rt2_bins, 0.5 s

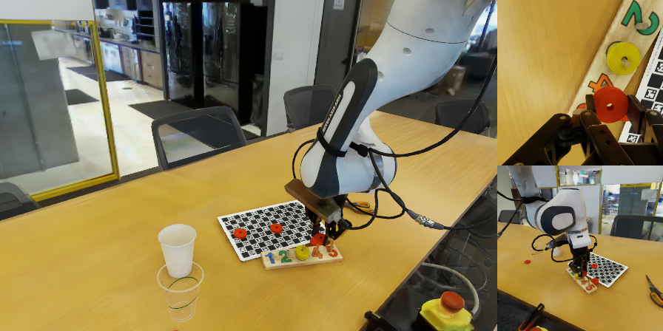R 411 -194 76, 8 -6 -99, 98 -18 9, 37. Camera 105 450 593, 60 -68 -42, -74 -68 4

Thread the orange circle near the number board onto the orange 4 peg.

0 128 128 128 128 128 128 255
